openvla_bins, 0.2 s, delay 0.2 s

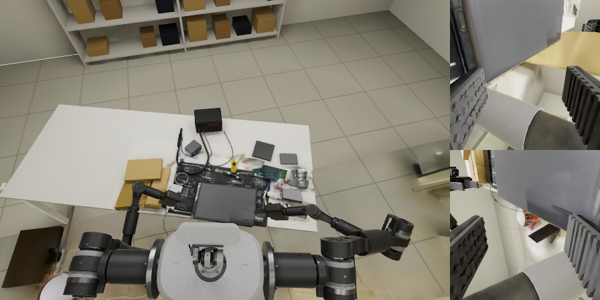R 187 347 1336, -86 19 48, 50 52 69, 49. L -216 308 1373, 84 41 35, 51 -38 -77, 50. Camera 1428, 0 -54 -84

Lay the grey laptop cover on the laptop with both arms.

128 128 128 128 128 128 158 127 127 126 128 128 128 158
